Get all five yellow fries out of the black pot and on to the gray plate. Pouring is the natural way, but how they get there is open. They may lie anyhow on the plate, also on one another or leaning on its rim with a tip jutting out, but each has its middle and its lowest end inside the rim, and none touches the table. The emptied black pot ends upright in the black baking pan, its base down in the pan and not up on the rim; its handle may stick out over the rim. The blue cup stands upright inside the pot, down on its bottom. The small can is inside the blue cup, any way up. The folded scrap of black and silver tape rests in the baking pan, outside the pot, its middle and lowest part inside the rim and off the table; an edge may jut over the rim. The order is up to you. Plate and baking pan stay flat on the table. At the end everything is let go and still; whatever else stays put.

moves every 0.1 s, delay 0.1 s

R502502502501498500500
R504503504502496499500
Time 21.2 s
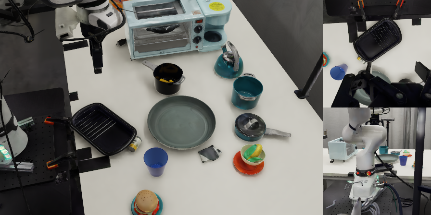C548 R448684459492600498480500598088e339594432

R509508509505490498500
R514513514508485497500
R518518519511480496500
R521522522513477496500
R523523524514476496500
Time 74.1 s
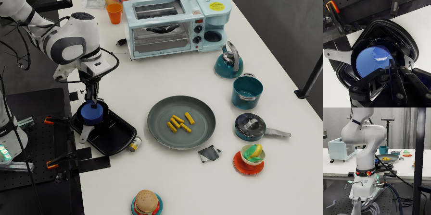C548 R437740465498598483506517598003e368591437

R501504493
R501502494
R501501494
R501501494
R501500494
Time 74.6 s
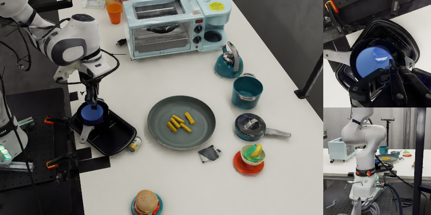C548 R438741464498598483506518598003e369591437

R501500495499500499514
R500500497500500499511
R499500499500500499511
R499500500500500500507
hold
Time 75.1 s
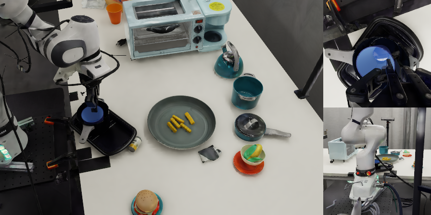C548 R438741463499598482506518598014e369591437

hold
hold
hold
hold
hold
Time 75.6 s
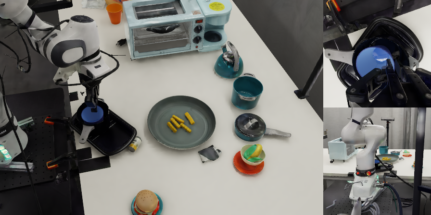C548 R438741463499598482506518598014e368591437

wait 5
R500493502
R500488503
R501471504
R501456505
R518449498500503500500
R534448492501507499500
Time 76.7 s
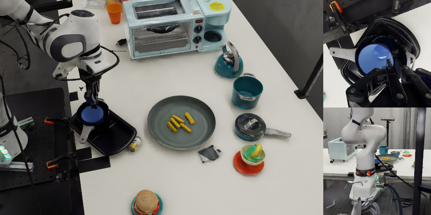C548 R439735464499598482509519598014e365591435

R543467487502510499540
R547487481502513500540
R547504479502514502540
R538511483501511503540
R541516485501511502540
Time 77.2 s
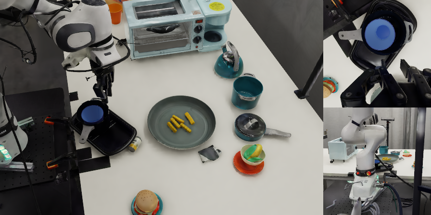C548 R454724458499599485526514595045e363591433

R545518486501512501540
R550519484501514500534
R544517486501512500525
R546517485500512500515
R548517485500513499507
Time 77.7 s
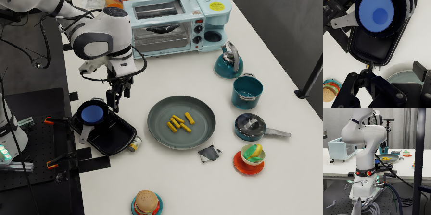C548 R467728453497599488541512591088e376592438

R552518483501515499500
R545516485500513499500
R546517483500513499500
R548518483500514499500
R552518482501515499500
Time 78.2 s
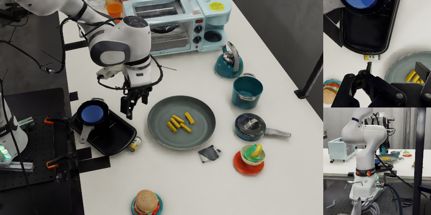C548 R480731448496600491556510582088e388595442

R546516483500513499500
R547517482500513499500
R548517482499514499500
R552517480500515499500
R545516482499513499500
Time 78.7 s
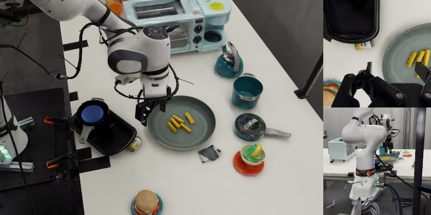C548 R495735443497600494570506571088e400600445

R545516481499513500500
R546517481500514500500
R550516480500515500500
R542514482500513501500
R543515482500513501500
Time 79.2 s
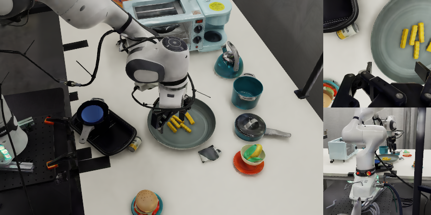C548 R508738438499600496580503560088e410607446

R545516482500514501500
R549516481500515501500
R543515483500512501500
R543515483500512501500
R541515484500512501500
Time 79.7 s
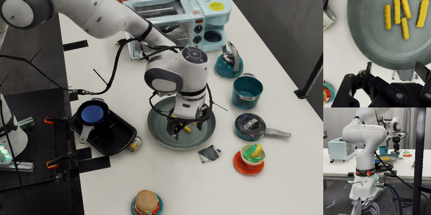C548 R523742432500600499590501544088e421616446

R540514485500512501500
R537513486500511501500
R532512488500509501500
R525510491499506501500
R521508493499505501500
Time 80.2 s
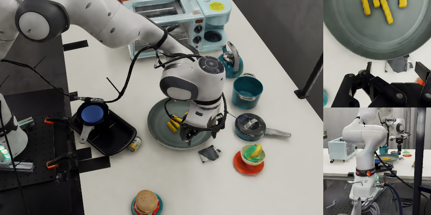C548 R533745428500600500595500532088e427624444

R518507494499504501500
R517506494499504501500
R516506493500503501500
R515506493500503501500
R514506493500503501500
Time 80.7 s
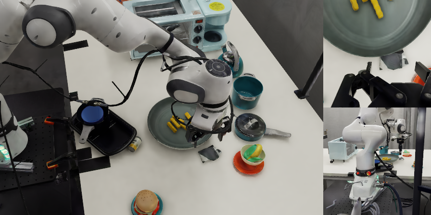C548 R538746426501600501596499527088e430628444

R513506494499503501500
R510506496
R508505497
R506504498
R505504498
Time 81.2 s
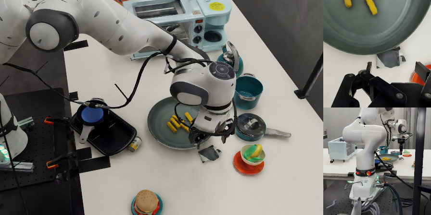C548 R540747426501600501597499525088e432631443

R504503498
R504503497
R504503497
R503503497
R502502497
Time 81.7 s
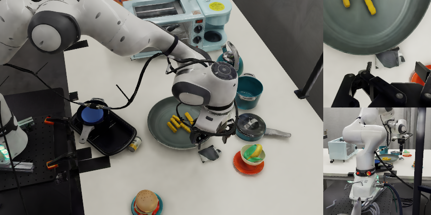C548 R540747425500600501597500525088e432632443

R501501498
hold
hold
R499498501
R499499501
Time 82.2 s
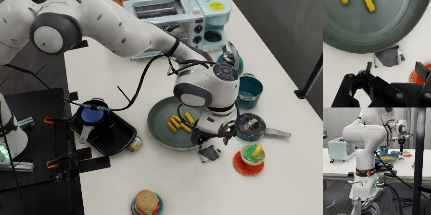C548 R541748425500600500597500525088e433633443

R498499501
R498499501
R498499501
R498499501
R498499501
R498499501
R498499500
R498499500
R498499500
R498499500
R498499500
R498505499
R498511497
R499517496501499500500
R501521494
R504520494
R506521495500497498500
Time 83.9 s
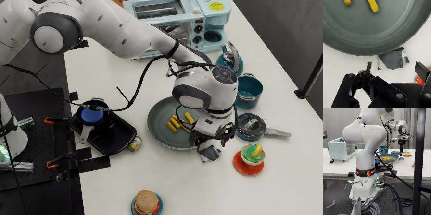C548 R539751424498600500597502524088e433634443

R508520496500497497500
R510517497500497497500
R510517498500497497500
R510516498501497497500
R511516499501497497500
